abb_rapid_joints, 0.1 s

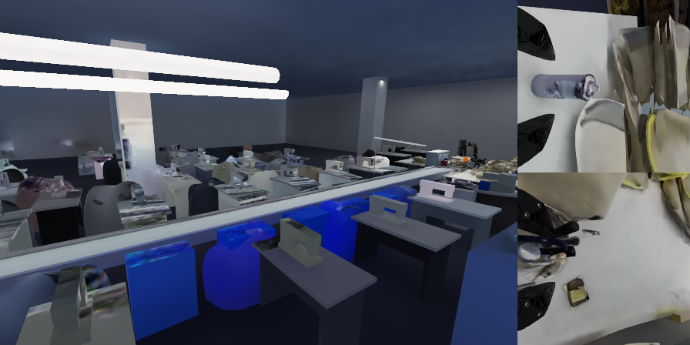R joints -33 -17 11 -70 -70 17 -78, 583 -433 95, 28 -57 -77, -92 -40 -4, 59. L joints 53 42 5 -84 47 -40 -13, 264 489 63, 95 -6 -30, -6 -100 0, 70. Camera 5517 -7418 1355, -95 23 -21, 23 97 0
T_ROB_R: MoveAbsJ [-32.9,-17.3,10.6,-69.5,-69.8,17.0,-77.8], vmax, fine, tool0;
T_ROB_R: g_MoveTo 59.4;
T_ROB_L: MoveAbsJ [52.8,41.5,5.4,-84.4,47.1,-39.6,-12.6], vmax, fine, tool0;
T_ROB_L: g_MoveTo 69.7;

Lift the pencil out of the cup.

T_ROB_R: MoveAbsJ [-32.5,-17.6,10.6,-70.4,-70.0,17.2,-78.1], vmax, fine, tool0;
T_ROB_R: g_MoveTo 60.1;
T_ROB_L: MoveAbsJ [54.5,41.6,6.1,-85.4,47.3,-40.2,-12.6], vmax, fine, tool0;
T_ROB_L: g_MoveTo 70.3;
